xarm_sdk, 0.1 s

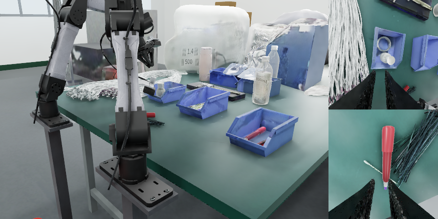R 238 82 40, 8 -3 -100, -67 -74 -3, 28. L 461 242 157, 33 -27 -90, 5 -95 31, 21. Camera -289 -683 357, 63 70 -33, 74 -67 0
right.set_servo_cartesian([238.2, 81.6, 39.8, -178.4, -4.7, -42.3])
right.set_gripper_position(255)
left.set_servo_cartesian([461.1, 241.8, 157.1, 161.2, -17.4, 9.0])
left.set_gripper_position(190)

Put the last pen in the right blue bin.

right.set_servo_cartesian([233.9, 74.7, 19.3, -180.2, -4.5, -42.2])
right.set_gripper_position(264)
left.set_servo_cartesian([461.0, 241.8, 157.2, 161.2, -17.4, 9.0])
left.set_gripper_position(196)
